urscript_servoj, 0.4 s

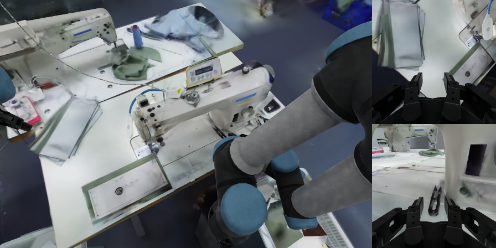R joints -296 -67 158 -113 -45 197, 260 -370 18, 92 27 -27, 28 -96 -1, 38. L joints -181 -91 103 -103 -107 42, 482 255 291, 2 -30 -95, -69 -70 20, 38. Camera -28 -13 810, 47 -25 -85, -47 -88 0
servoj([-5.1745, -1.1771, 2.7518, -1.9699, -0.7858, 3.4319]) # right
rq_move(142) # right
servoj([-3.1547, -1.5948, 1.7944, -1.8006, -1.8739, 0.7381]) # left
rq_move(141) # left

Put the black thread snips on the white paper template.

servoj([-5.1748, -1.1604, 2.7526, -1.9881, -0.7869, 3.4313]) # right
rq_move(142) # left
